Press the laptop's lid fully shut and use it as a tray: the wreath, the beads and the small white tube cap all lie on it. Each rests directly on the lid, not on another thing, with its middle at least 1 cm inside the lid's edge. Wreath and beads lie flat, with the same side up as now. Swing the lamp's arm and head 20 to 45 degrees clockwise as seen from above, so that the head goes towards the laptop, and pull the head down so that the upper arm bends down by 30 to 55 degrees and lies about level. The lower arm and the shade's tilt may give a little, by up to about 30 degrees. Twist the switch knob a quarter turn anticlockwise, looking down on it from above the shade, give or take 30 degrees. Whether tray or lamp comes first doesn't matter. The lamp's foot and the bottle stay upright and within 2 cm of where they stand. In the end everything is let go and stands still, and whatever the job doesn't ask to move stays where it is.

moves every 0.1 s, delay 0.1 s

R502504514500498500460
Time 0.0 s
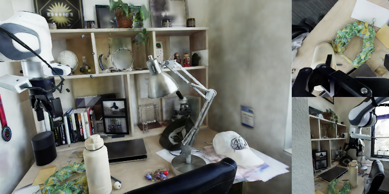C511 R413552388491599510416487553088e399464265

R504507529499496499460
R504507532499495499460
R506510541499494498460
R508512547499493498460
R509513552499492497460
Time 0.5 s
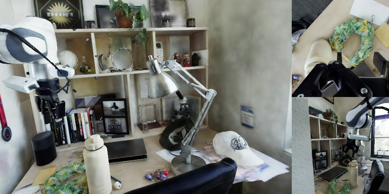C511 R414555396491599509414488550049e402463274

R508510542499493498460
R509512543499493498461
R511513545499493498470
R513515550500492497479
R510512541500493498488
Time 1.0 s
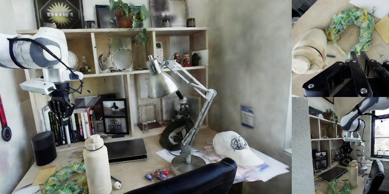C511 R416559408492599507411490544008e407463288

R511516541500493498500
R513518542499493498500
R515520546499492497500
R512516538500493498500
R513519539500493498500
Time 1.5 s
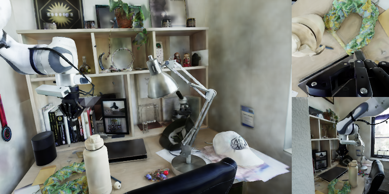C511 R419565421493600505408492538000e412467302

R514522540500493498500
R517525543500492497500
R514520535500494498500
R515523535500493498500
R517525536500493498500
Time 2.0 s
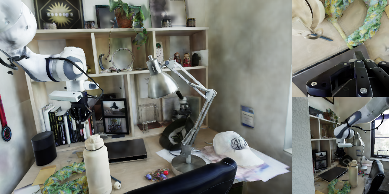C511 R423574433494600503405494531000e417474316

R520528539500492497500
R517523532500493498500
R519527531500493498500
R520529531500493498500
R523532533500492497500
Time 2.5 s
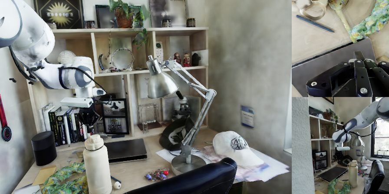C511 R429583443496600502403495524000e421482327

R519526528500494498500
R519528529500493498500
R520530530500493497500
R521531531499492497500
R518526526499493497500
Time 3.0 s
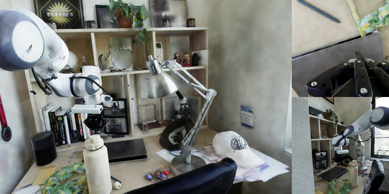C511 R435594451497600501402497518000e424491336

R516525524499494497500
R515521520499494497500
R513517517498495497500
R512515515498495498500
R510512512498496498500
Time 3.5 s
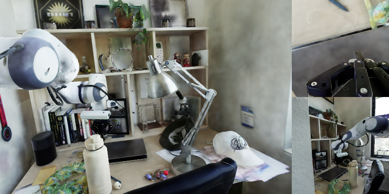C511 R439602458498600502401497513000e426500343

R509510510498496498500
R509509508498496497500
R508508506498496497500
R508507506498496497500
R508507505497497497500
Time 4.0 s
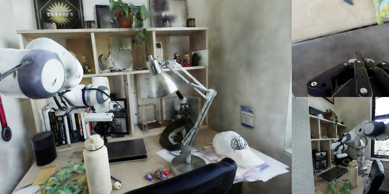C511 R441606461498600502401498510000e427505345

R507505503497497497500
R506504502498498498500
R504502501498498498500
R504501500498498498500
R504500499498498498500
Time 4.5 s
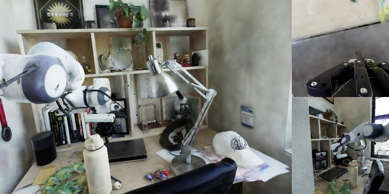C511 R442607462498600501400498510000e427508347

R504500498498498498500
R503500499498498498500
R502501499
hold
hold
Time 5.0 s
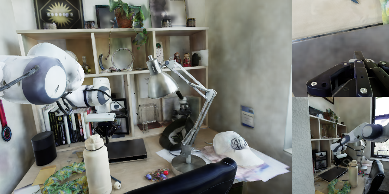C511 R442607462500600499400500508000e427508347

hold
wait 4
R501514499
R502529499
R502534499
R503540501
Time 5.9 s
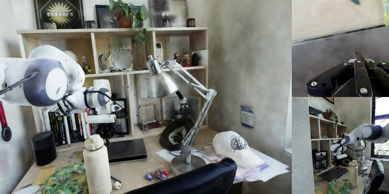C511 R443612461500600497400500508000e427511348

R503539504
R503535505503500500500
R502526505504500500500
R502521506504500500500
R502517506504500500500
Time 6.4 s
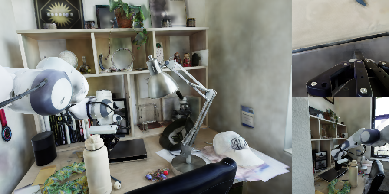C511 R444624460500600497400500508000e428516350

R502513505503500500500
R502512505503500499500
R502511506503500499500
R502511506503500500500
R502512506503501500500
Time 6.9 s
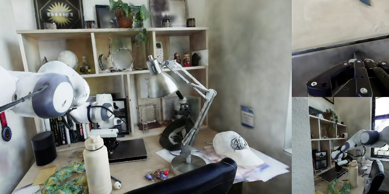C511 R444628460500600496400500507000e428518351

R502513506503501500500
R502514506504501500500
R502511507504501500500
R501508506503501500500
R501505506503500500500
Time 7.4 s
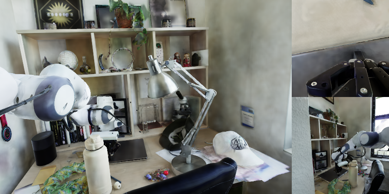C511 R444631460500600497400500507000e428519352

R501504506503500500500
R501504506503500500500
R501504506503501500500
R500504505
R500504503
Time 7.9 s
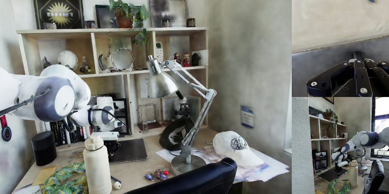C511 R444631461500600498400500507000e428520352

R500504501
R499503500
R499503499
R499503498
R499503498
R499503498
R499503498
R499503498
R499503498
R499488498500500500540
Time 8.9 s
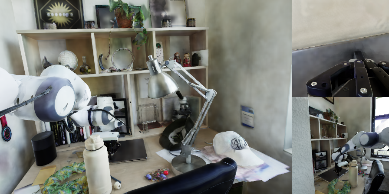C511 R445631462500600500400500507000e428519352

R499473498500500500540
R499452497501505499540
R498431496503509499540
R481426489504513498540
R462430480504515498540
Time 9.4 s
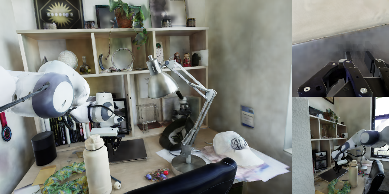C511 R445623465501600504401501512033e427516350

R449451472504514499540
R444469467503513499540
R449482465502513498533
R455488462502513498524
R458489461503513498516
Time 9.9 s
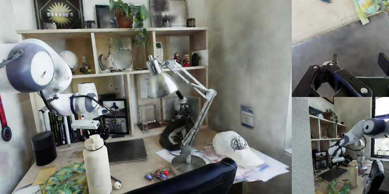C511 R428611462504599510404501527076e420501344

R461487461503512497507
R463486458503512497500
R464486455504512497500
R466486455504512497500
R467486452504512497500
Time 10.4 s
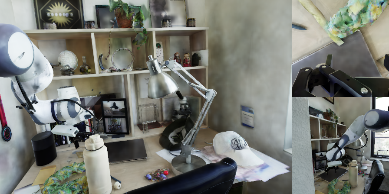C511 R411612453507599515408500540088e412492339

R469486451503511497500
R472486453503511497500
R481486461502508497500
R485486465502508497500
R489486469502507498500
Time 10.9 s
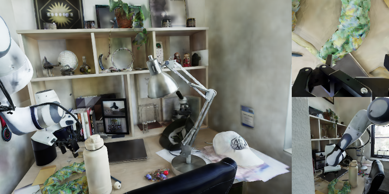C511 R399613441511598518413500550088e405485333

R490487472502507498500
R491487475502506498500
R492487477502505498500
R494487480502504498500
R495487481501504499500
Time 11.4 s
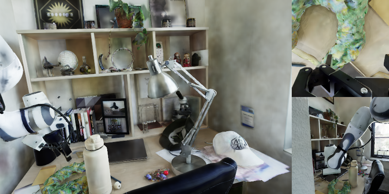C511 R394613435513597519417500555088e402482329

R496487482501503499500
R496487483501503499500
R497487484501503498500
R498487486501503498500
R500487489
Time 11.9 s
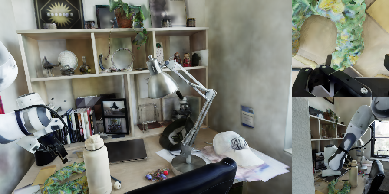C511 R392613432514597520418500558088e400480327

R501487490
R502487491
R503487492
R502488492
R501491493
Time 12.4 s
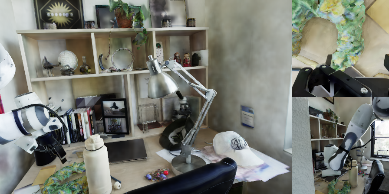C511 R392611431515597521419500559088e400479325

R501495495
R501499497
R501502499
R501502500
R501502501
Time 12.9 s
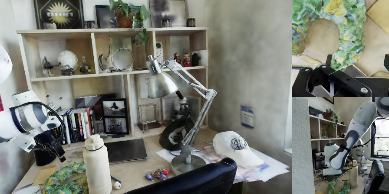C511 R392609429515597521419500559088e400478323

R500502502
R500501503
R499501503
R499501503
R499501503
R499501503
R500501503
R500502502
R500502502
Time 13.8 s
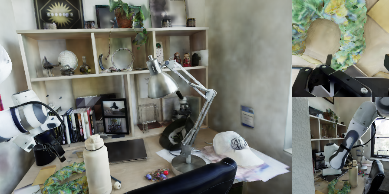C511 R392609430516597521419501559088e400478323

R500502501
hold
hold
hold
hold
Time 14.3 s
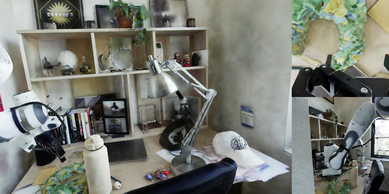C511 R392610430516597520419501559088e400479325

R500514500500498500500
R500529500500497500500
R500531501
R499537503
R498536505502499502500
R498533506503499502500
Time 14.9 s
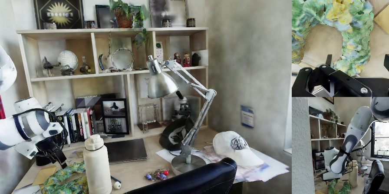C511 R393619428516597519418503558088e400482328

R497526506503499502500
R497521506503499501500
R497517506
R497514506
R497511505
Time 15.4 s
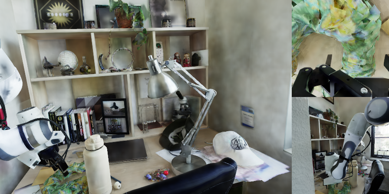C511 R393628429516597519418503557088e398487334

R498510505
R498510505
R498510504
R497511504
R497509504
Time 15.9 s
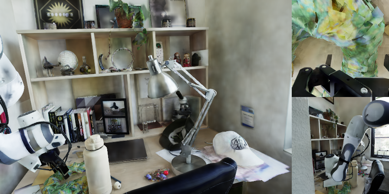C511 R393632429516597519418503557088e397489336

R497506504
R498503504
R498501504
R498500504
R498500502
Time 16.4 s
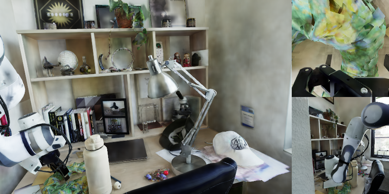C511 R392633430516597520418502557088e397490337

hold
hold
hold
R500500498
R501500498
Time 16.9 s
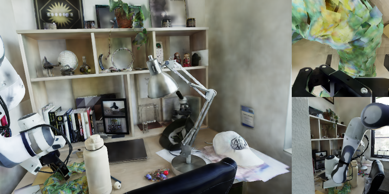C511 R392634430515597521418500557088e397490337

R501500498
R501500498
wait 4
R500498500500500500460
R500498500500500500460
R500498500500500500460
R500498500500500500460
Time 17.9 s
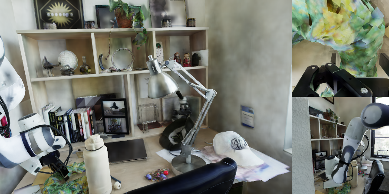C511 R392634430515597521418500557067e397490337

R500498500500500500460
R500498500500500500460
R500499500500500500460
R500499499499500500460
R500499499499500500460
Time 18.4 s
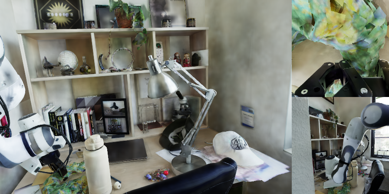C511 R392634430515597521418500557040e397490337

R500499499499500500461
hold
hold
hold
hold
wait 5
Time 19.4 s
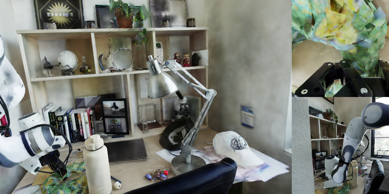C511 R392633430515597521418501557040e397490337

hold
hold
hold
R493485500500499500490
R486470500500498500490
R485454510500490500490
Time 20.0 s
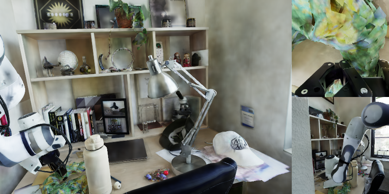C511 R391631430515597520417501556040e398489335

R487444519500483500490
R503456529501481500490
R518473537501481500490
R528490541500483500490
R522502532500488500490
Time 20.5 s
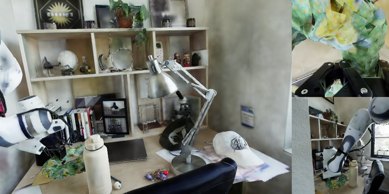C511 R392615439510597524407501537040e403484331

R520508535500488501490
R518511538500486501490
R521511544500484501490
R518510538500488501490
R522510538500488501490
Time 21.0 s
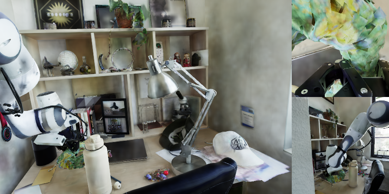C511 R401614449506597525402501520040e411488336

R524510538500487501490
R528510540500485501490
R523510534500489501490
R527512532501488501490
R530512531501486501490
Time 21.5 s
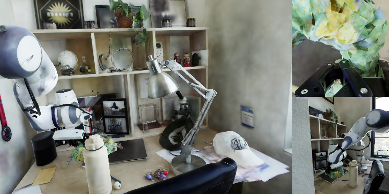C511 R411614458502597525400501503040e419494340

R532512531501485501490
R538512530500484501490
R541513529500482501490
R538513526501483501490
R540514524501483502490
